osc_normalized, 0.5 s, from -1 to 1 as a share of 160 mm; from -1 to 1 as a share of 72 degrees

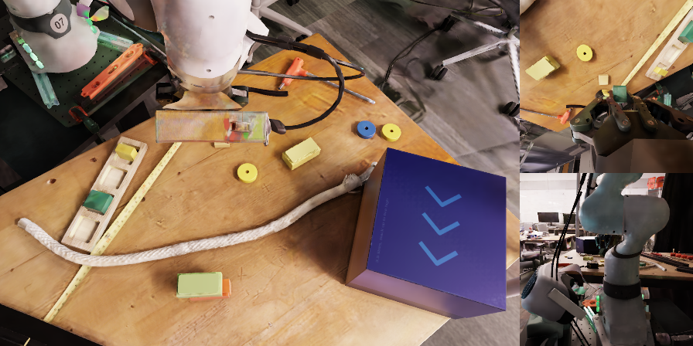R 465 24 89, -26 7 -96, -69 -71 14, 28. Camera 779 -190 588, -30 35 -89, 75 66 0

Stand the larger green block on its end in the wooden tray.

[-0.200, -0.591, 0.002, -0.287, -0.256, -0.116, 1.00]
